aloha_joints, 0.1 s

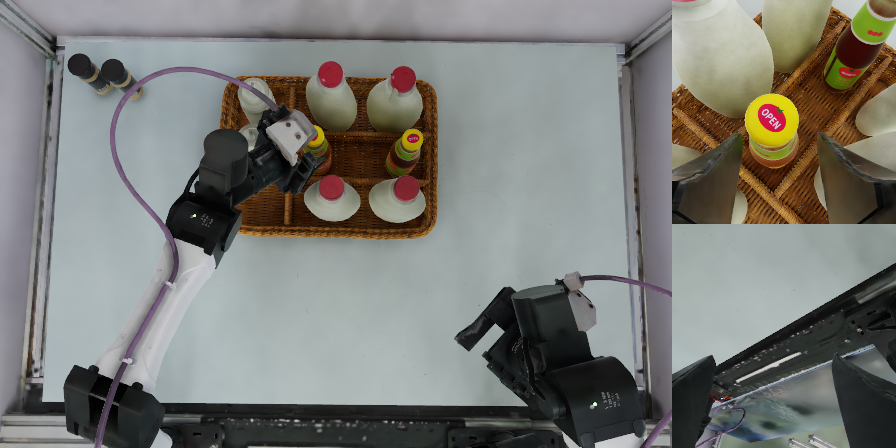R joints 15 78 86 -91 -1 56, 197 -220 222, 11 4 -99, -65 -75 -11, 84. L joints -19 117 94 -5 28 13, 517 48 177, 58 -70 -41, -76 -65 3, 54. Camera 302 1 1008, 11 0 -99, 1 -100 0
[-0.339, 2.043, 1.637, -0.095, 0.483, 0.221, 0.63, 0.268, 1.365, 1.494, -1.589, -0.018, 0.983, 0.98]

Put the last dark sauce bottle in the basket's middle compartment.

[-0.305, 1.871, 1.593, -0.218, 0.444, 0.206, 0.68, 0.268, 1.365, 1.494, -1.589, -0.018, 0.983, 1.00]
